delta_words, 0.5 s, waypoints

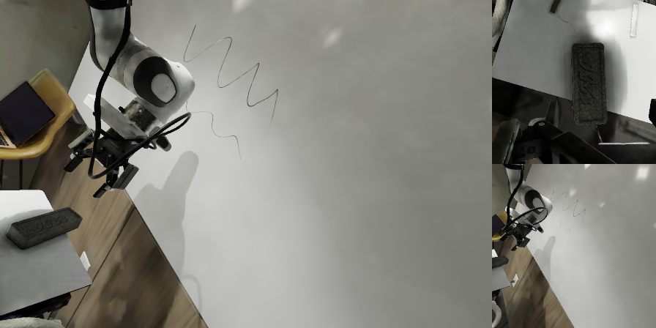R -199 361 493, -15 91 -37, -96 -4 29, 89. Camera 537, 16 24 96, 84 -55 0

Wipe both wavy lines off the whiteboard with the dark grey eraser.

R left 2 down 73 near 15 tipnear 13 ccw 2 tipleft 2
